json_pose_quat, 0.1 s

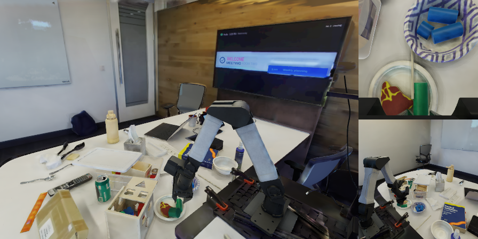R 327 123 63, 41 -22 -89, -67 -73 -13, 35. Camera -91 567 678, 66 -67 -34, -70 -71 4
{"arm": {"position": [0.327, 0.123, 0.063], "rotation": [0.027, 0.900, -0.364, 0.238], "gripper": 0.035}}

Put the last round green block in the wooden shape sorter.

{"arm": {"position": [0.332, 0.123, 0.057], "rotation": [0.032, 0.896, -0.361, 0.255], "gripper": 0.037}}
